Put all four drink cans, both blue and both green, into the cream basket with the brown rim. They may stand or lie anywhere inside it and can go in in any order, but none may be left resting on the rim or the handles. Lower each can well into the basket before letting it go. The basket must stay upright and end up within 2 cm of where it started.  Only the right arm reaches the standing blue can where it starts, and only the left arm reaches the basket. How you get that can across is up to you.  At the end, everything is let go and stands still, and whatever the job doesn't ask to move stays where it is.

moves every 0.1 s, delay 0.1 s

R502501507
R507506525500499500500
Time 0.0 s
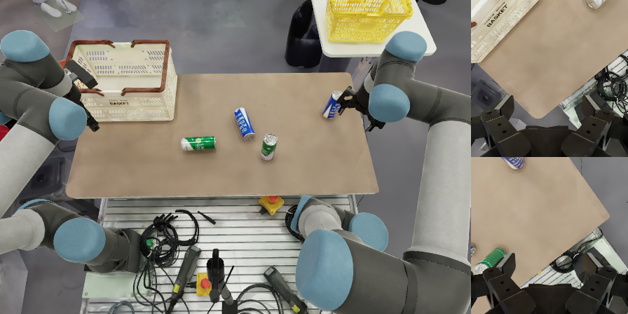C564 R594687369499600499576500435085 L393686371499600502574502433085

R515514551500498500500
R522526580500496500500
R527542606500495499500
R528560623500494499500
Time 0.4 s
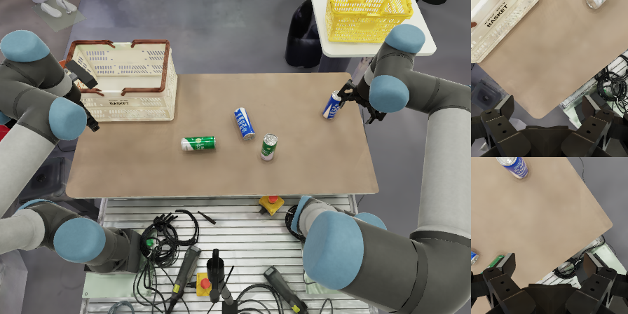C564 R597690380499600499577500436085 L393686371499600502574502433085

R521552599500495499500
R518563600500495499500
R515570594500496500500
R512573588500496500500
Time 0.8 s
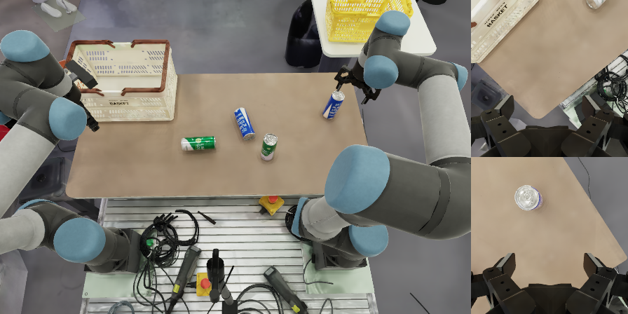C564 R604704408500600500580500440085 L393686371499600502574502433085

R508564571500497500500
R504547548
R501530528
R500516515
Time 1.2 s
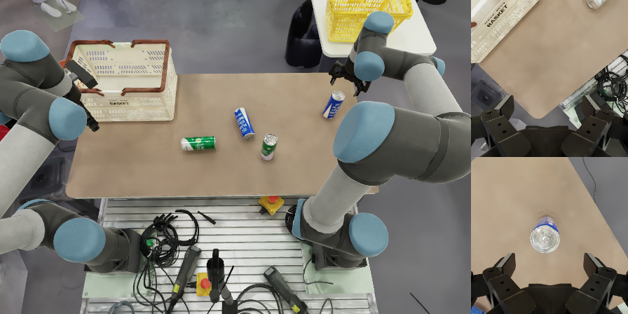C564 R606718425500600500581500442085 L393686371499600502574502433085

R499508507
R499504503
hold
R500499498
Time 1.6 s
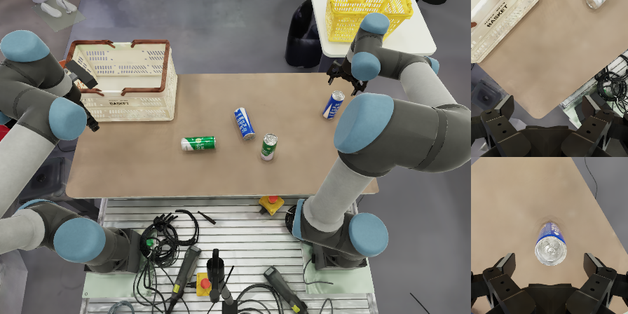C564 R606721427500600500581500442085 L393686371499600502574502433085

R500497497
R500497497
R500497497
R500497498
R501498498
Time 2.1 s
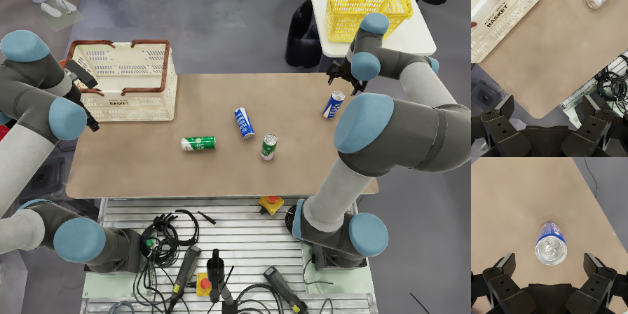C564 R606721427500600499581500442085 L393686371499600502574502433085

hold
hold
hold
hold
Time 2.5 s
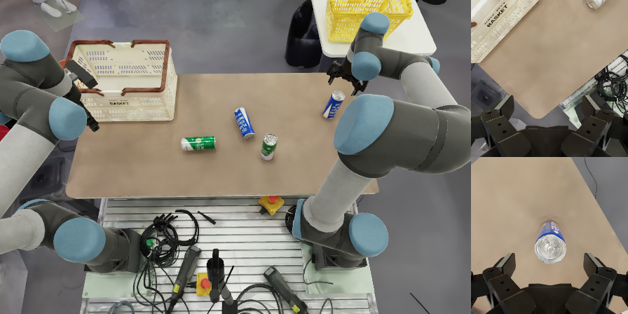C564 R606720426500600500581500442085 L393686371499600502574502433085

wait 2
R500506500
R500511500
R501516500
R501520500
R501522500
R501523500
